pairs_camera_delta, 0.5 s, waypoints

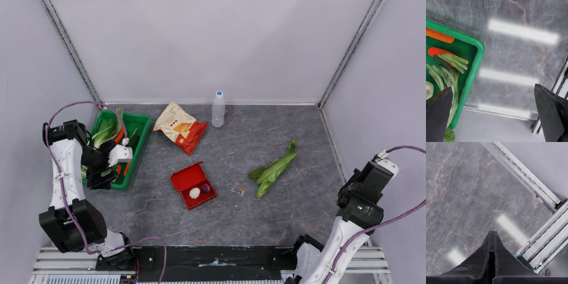R 429 154 773, 52 -9 85, 72 58 -38, 0. L -354 113 859, 39 43 81, 26 80 -55, 85. Camera 981, 2 -56 -83

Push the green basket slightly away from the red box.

R: position x=+0 y=+0 z=+1 rotation rx=+0.0 ry=-0.4 rz=-0.2 | L: position x=+0 y=+1 z=-1 rotation rx=+0.1 ry=+0.2 rz=-0.5 grip=+1
